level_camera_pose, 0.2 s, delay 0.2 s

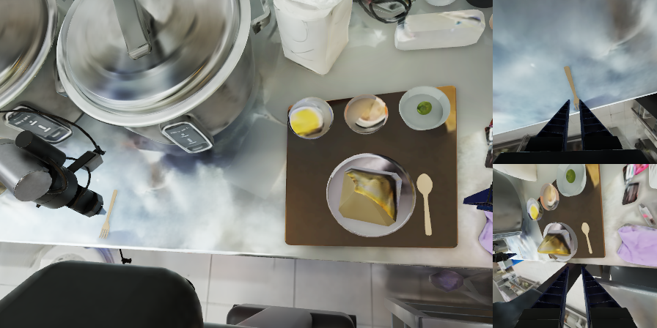R 224 660 105, -46 86 21, 82 50 -26, 26. L -568 805 145, -2 100 -8, 92 -2 -39, 21. Camera 851, -22 93 28, 97 23 0
R556665276454586521582550474026 L358701286498600492592498461021

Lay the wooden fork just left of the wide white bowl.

L358706285498600491597500476022
